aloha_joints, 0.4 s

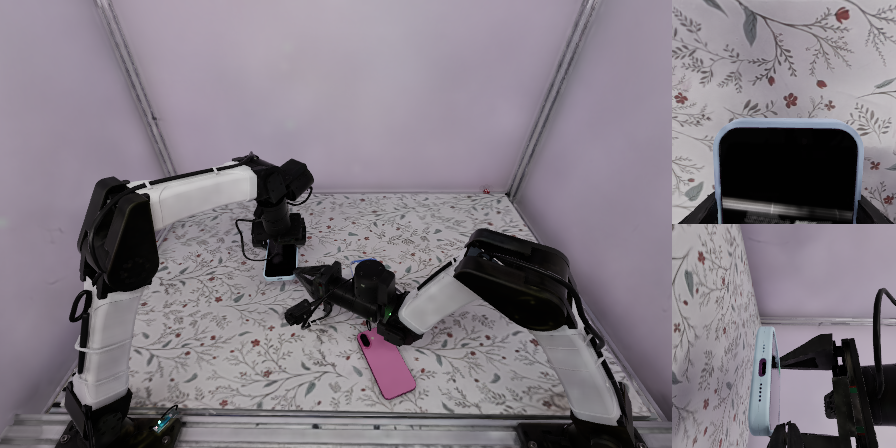R joints 60 128 61 65 0 -90, 290 101 120, 50 86 -2, 0 3 100, 0. L joints -37 121 106 -64 -11 -40, 385 153 111, 29 3 -96, 8 -100 -1, 75. Camera -175 4 651, 76 2 -65, 2 -100 -2
[-0.638, 2.114, 1.857, -1.112, -0.197, -0.707, 0.79, 1.045, 2.238, 1.073, 1.137, -0.002, -1.568, 0.00]

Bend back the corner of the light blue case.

[-0.638, 2.114, 1.857, -1.112, -0.196, -0.707, 0.36, 1.043, 2.235, 1.070, 1.147, -0.012, -1.571, 0.00]
